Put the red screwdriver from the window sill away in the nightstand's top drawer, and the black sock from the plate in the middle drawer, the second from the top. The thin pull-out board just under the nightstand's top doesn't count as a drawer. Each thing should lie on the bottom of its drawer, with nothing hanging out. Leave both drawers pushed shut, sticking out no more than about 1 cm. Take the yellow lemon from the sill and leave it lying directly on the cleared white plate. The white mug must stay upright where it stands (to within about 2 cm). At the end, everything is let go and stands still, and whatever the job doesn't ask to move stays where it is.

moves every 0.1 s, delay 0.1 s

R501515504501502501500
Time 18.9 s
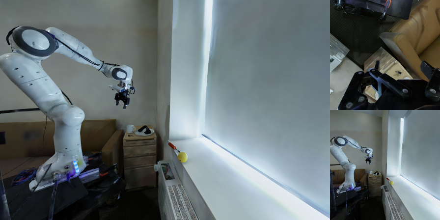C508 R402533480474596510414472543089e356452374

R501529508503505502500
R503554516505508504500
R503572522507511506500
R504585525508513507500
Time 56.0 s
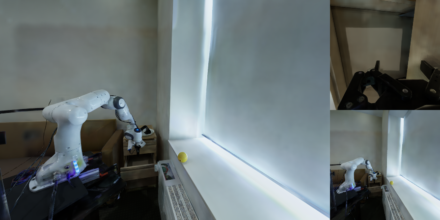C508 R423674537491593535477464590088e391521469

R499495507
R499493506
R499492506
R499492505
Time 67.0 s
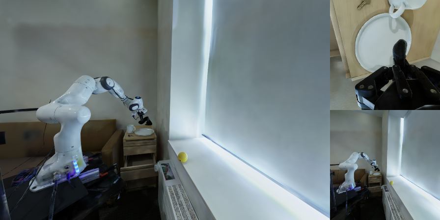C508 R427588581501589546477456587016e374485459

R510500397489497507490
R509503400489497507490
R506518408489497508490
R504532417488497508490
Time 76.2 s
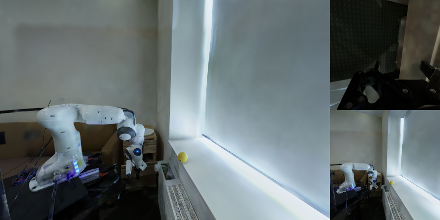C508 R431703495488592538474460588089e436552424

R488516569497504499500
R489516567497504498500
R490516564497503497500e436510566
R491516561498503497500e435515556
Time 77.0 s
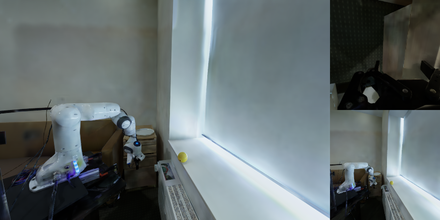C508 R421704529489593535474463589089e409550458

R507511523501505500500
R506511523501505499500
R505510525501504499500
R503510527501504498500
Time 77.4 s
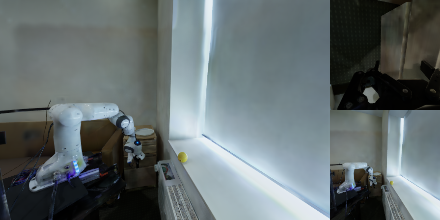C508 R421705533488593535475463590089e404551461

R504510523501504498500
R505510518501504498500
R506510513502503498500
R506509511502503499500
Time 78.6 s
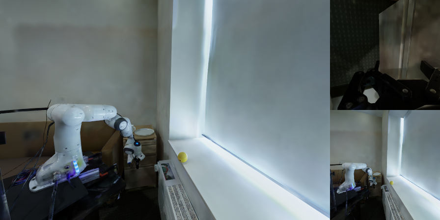C508 R420709537490593535477464590089e398558462

R505492509
R504492509
R504492508
R503492508
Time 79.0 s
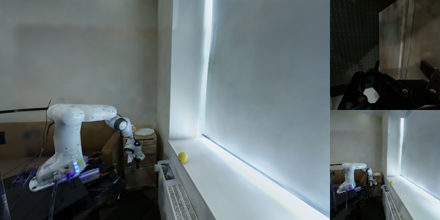C508 R421709537490593535477464590089e399558462

R503492508
R502492508
R502492508
R501492508
R501492508
R501492508
R501492508
R501492508
R501492508
R502491495
R504489481
R509471464500501498500
R514453447498501497500
R515432439495500497500
R513416438493499497500
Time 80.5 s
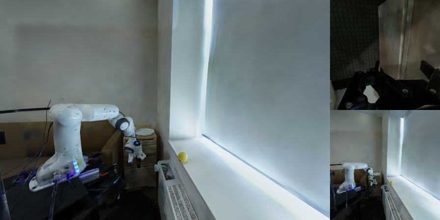C508 R427704534495592538478462590089e406552459

R510404441492498497500
R506399442491497497500
R504399440490496497500
R505401437489497496500
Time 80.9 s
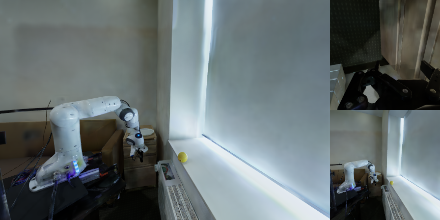C508 R436679528500593537480463591089e416530454

R507403434489497496500
R508404433489499496500
R508405433489500496500
R508405433490501497500
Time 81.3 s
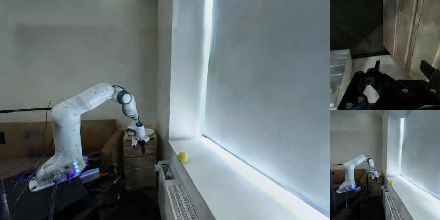C508 R444652522505594533475469592089e409502453

R508407432490501497500
R508410431491502498500
R512416426491503498500
R515422423491503498500
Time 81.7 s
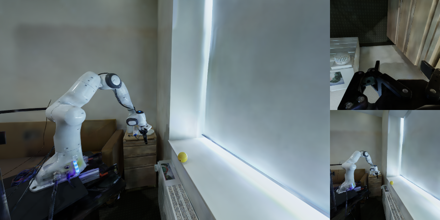C508 R452623515512595529474475593089e392479448

R522433417491503498500
R527443414492503499500
R533458409493503499500
R537471407493503499500
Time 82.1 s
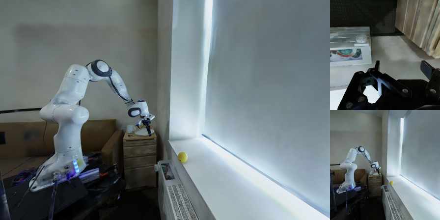C508 R466599501519596523474483595089e384465435

R540486407494502499500
R541497408494502499500
R543506410494500499500
R546510410494499499500
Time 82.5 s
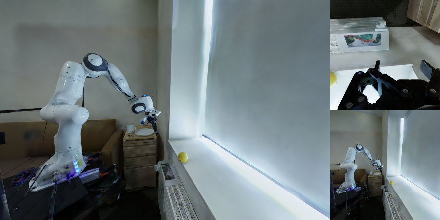C508 R483590479525595518478488597089e386460426

R549511412494499499500
R553511415494499499500
R555513418495500499500
R556516420495500499500
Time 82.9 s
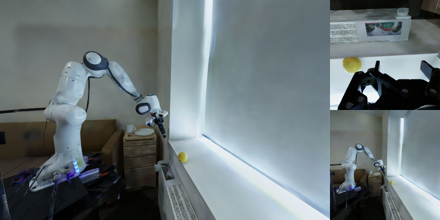C508 R501588457530595513478493597089e392461422

R553518425495500499500
R549520430495500499500
R538520442496499500500
R528521453497499501500
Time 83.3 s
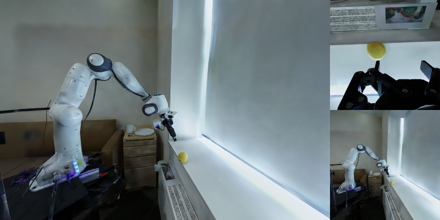C508 R519587437534594509479498598089e401465422

R514520468
R503520479
R495519485
R491518486
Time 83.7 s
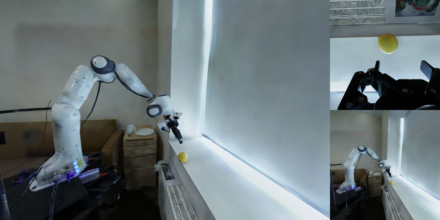C508 R527587431535593507479500598089e406468422

R490517485
R490516483
R491514484
R492510488
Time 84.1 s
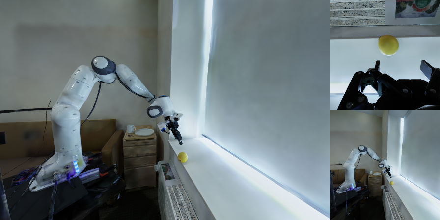C508 R527590430534594508479500598089e407469422

R493506494
R495501500
R497499502
R498497502
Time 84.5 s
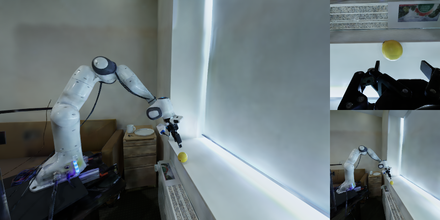C508 R525593427532594507478500598089e408469422

R499497501
R499497500
R499497500
R499497500
R499497500
R499498500
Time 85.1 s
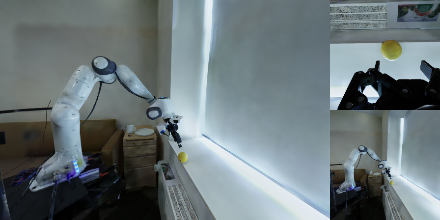C508 R525592427532594508478500598089e408469421

hold
hold
hold
hold
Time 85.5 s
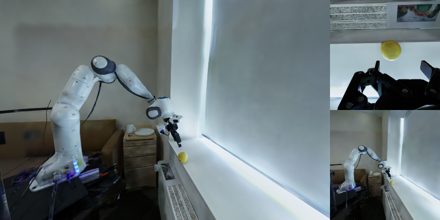C508 R524592428532594508478499598089e407468421

hold
hold
hold
R504512496
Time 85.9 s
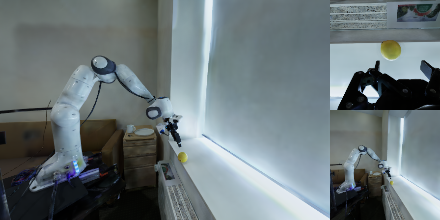C508 R524592428533594508478499598089e407469421

R507524493
R511535492
R515544491
R520547495
R524546499
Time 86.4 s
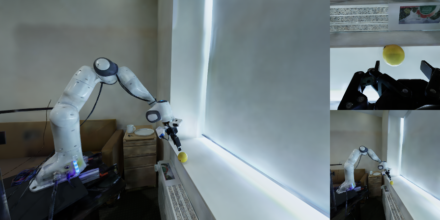C508 R524597426533594508478499598089e410470421

R526545503
R527544505
R526540505
R525537505
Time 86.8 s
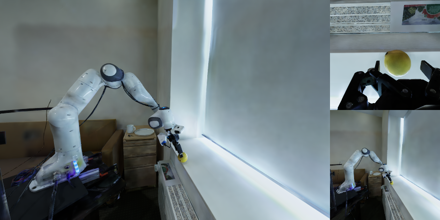C508 R527610425532594507478500598089e418478423

R521527504
R518519503
R515512503
R513508503
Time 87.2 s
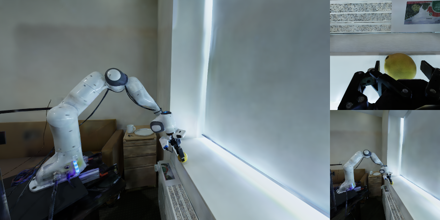C508 R530616426532594506478501598089e422484424

R512507503
R511508502
R509508501501500499460
R506507500500500500460
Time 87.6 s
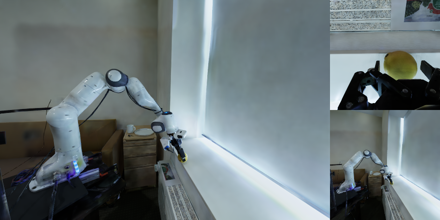C508 R532617426533594507478500598088e423485424

R504505501500500500460
R502502501500500500460
R499501501500500500460
R498501500500500500460
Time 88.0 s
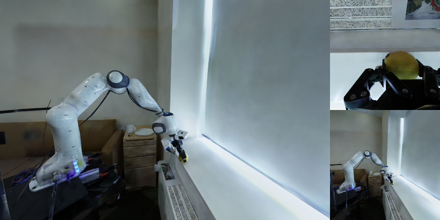C508 R534618426533594507478500598064e424487424

R498501500500500500460
R498501500500500500460
R498501500
R498501500
R498501500
R498501500
R498501500
R498501500
R498501500
R498501500
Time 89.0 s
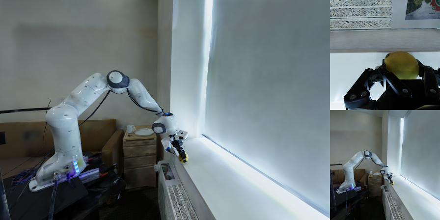C508 R534618426534594508478500598064e424487424

R498500500
R498500500
R498500500
R498500500
R498500500
R498500500
R498500500
R498500500
R498500500
R494486501
R490472501
R481449505
R474426509
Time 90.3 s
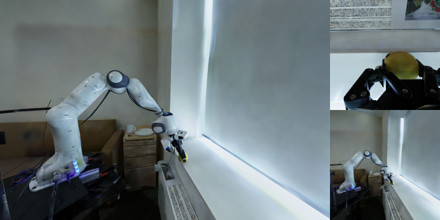C508 R533617426534594507478501598064e423485424

R461422528501497501490
R449428545502495502490
R439448560503492502490
R435466567502491502490
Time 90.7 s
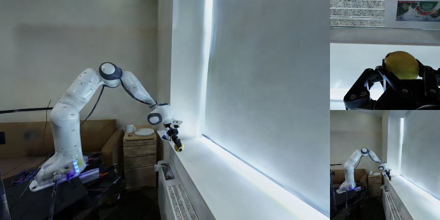C508 R525601436534594508473502596064e411474427

R436478568501491502490
R441482566500491500490
R446482565500491499490
R449481564501491498490
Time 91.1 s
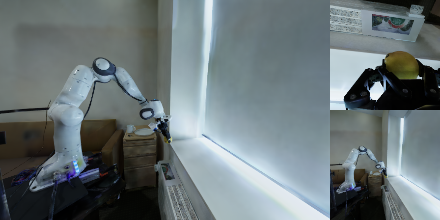C508 R505597459530595512462500592064e398467429

R451479565501491498490
R453479565502491498490
R454479567502491498490
R455479568502491498490
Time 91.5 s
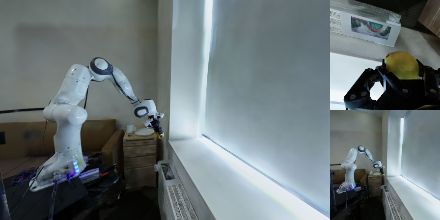C508 R487596481528595515451500587064e390465432

R458481569501491498490
R461482571501491498490
R466482575501491498490
R471484579501491498490
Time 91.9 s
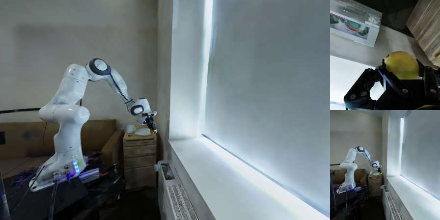C508 R471595503526594520441500581064e382465436

R473488583500491499490
R474491586499491499490
R475493588499491499490
R476494589499491499490e496527533
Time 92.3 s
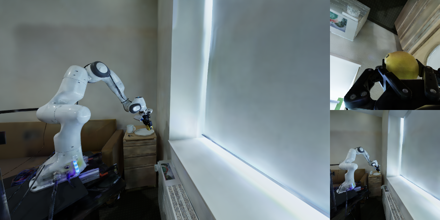C508 R457593526524594524432499573064e377468442

R476494590499491499490e497531534
R477493590499492499490
R478493590499492498490
R478492591499491498490
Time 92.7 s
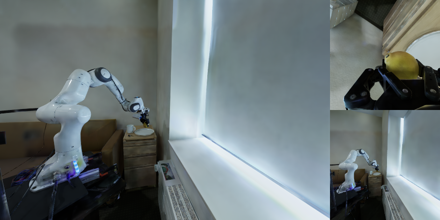C508 R446593548521594527424498566064e375474449

R476497592499491498490
R476501593499491498490
R482516583499493497490
R488529574499494497490
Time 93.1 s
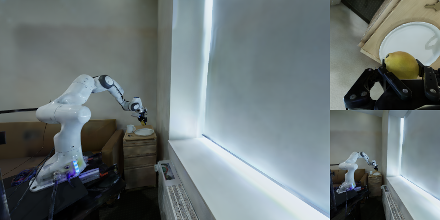C508 R433595574516594529417497555064e374487460

R498545555499497497490
R506555541500500497490
R512551529500501497490
R513543524501502497490
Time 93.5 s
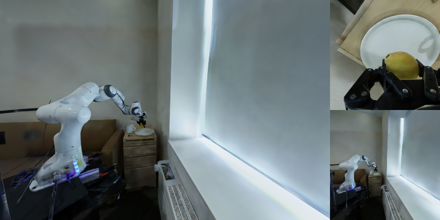C508 R427611586515595528414499551064e374503468

R513527523502501497490
R511516522503501498490
R510508520504501498490
R509504518504501498490
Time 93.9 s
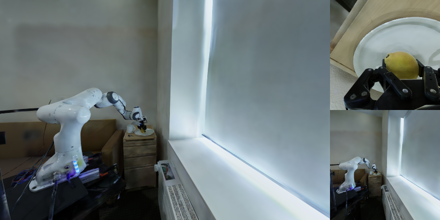C508 R428625588516595526414500551064e376515472

R509498517504502498490
R508498515503502498490
R508498513503502498490
R507499512503501498490
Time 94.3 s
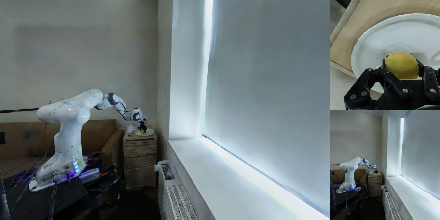C508 R429626589516595527414500552064e377518472

R507498512502501498525
R507498511502501498525
R507498511502501498525
R507497511502501498518
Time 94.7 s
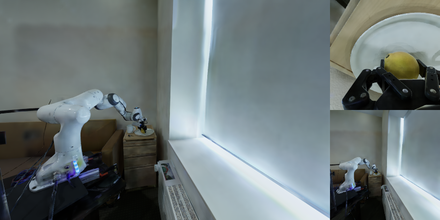C508 R429627589516595527414500552076e377519472

R507494511502501498508
R505492509
R504493505
R502495502
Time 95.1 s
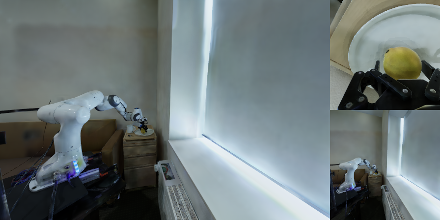C508 R430627592517594529415500552089e378521472

R500498499
R500500497
R499501496
R499501496
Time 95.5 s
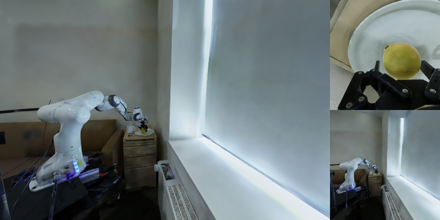C508 R430625593518594529415500552089e378522472

R499501497
R499500497
R499500497
R500499497
R500499498
R500499498
hold
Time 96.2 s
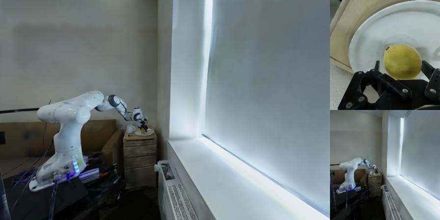C508 R431626592518594529415500552089e378521472

hold
R499499499
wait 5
R497487495
R494475491
R490454485
R486437480
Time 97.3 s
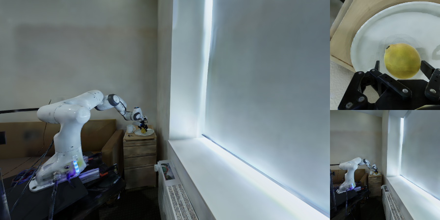C508 R430623592519594528415501553089e377518472

R484430475
R483429471
R484443471
R486457473
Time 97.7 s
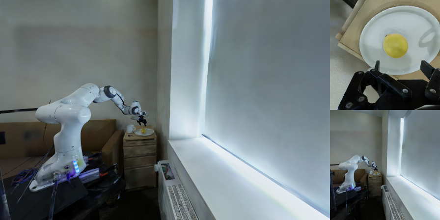C508 R428603589519594530415501553089e373502468

R490476479
R494490485
R496499491
R498502495
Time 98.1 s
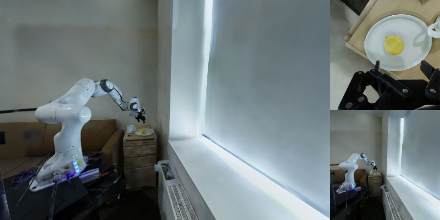C508 R425595584518594528416500554089e370492464

R499501498
hold
R499497502
R499497502
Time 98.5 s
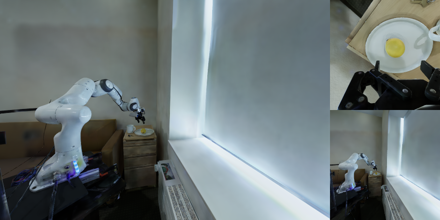C508 R425596582518594527416501554089e370492464

R499498502
hold
hold
hold
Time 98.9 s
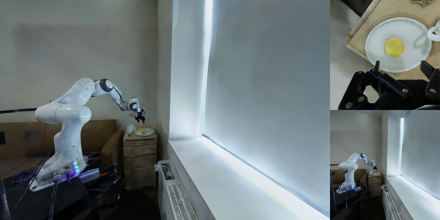C508 R424595583518594528415501553089e370491463

hold
hold
hold
hold
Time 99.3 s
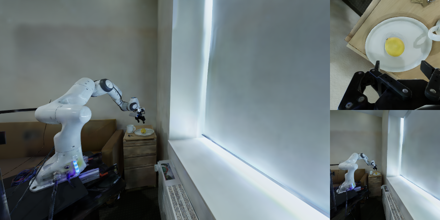C508 R425595583518594528415501552089e370491463

hold
hold
hold
hold
